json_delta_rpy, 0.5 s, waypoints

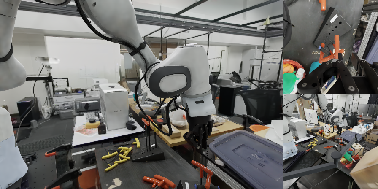R 578 -340 287, 23 -2 -97, 97 -2 23, 25. Camera 162 -579 570, 56 81 -20, 82 -57 -2

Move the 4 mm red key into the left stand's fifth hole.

{"arm": {"position": {"x": -2.9, "y": -4.4, "z": -7.3}, "rotation": {"roll": 0.8, "pitch": 1.6, "yaw": 0.7}}}
